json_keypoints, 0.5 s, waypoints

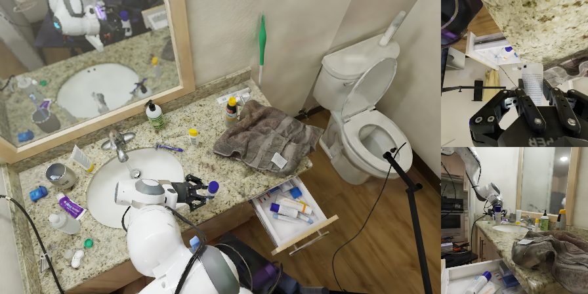R 328 295 115, 63 -57 -52, 68 73 2, 36. Camera 79 71 1151, 37 26 -89, 58 -81 0
{"arm": {"points": [252.2, 363.9, 178.2, 308.4, 274.4, 114.8, 346.9, 315.6, 115.8]}}

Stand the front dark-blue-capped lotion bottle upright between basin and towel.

{"arm": {"points": [244.5, 377.9, 112.5, 317.7, 297.1, 61.4, 331.4, 312.0, 61.3]}}
